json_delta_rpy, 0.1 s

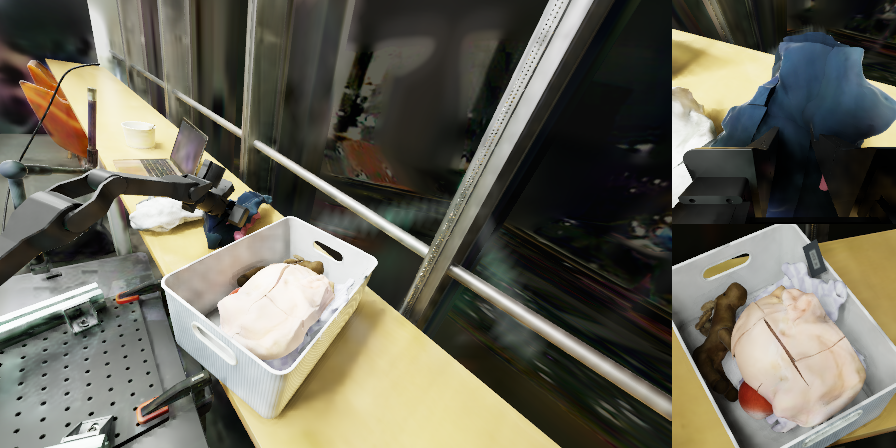R 567 395 58, 63 45 -63, 57 -82 -3, 30. Camera 292 -401 545, 61 63 -48, 78 -58 22

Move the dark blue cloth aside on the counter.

{"arm": {"position": {"x": -0.4, "y": 0.0, "z": 0.5}, "rotation": {"roll": -0.2, "pitch": 0.0, "yaw": 0.0}, "grip": 0.00}}
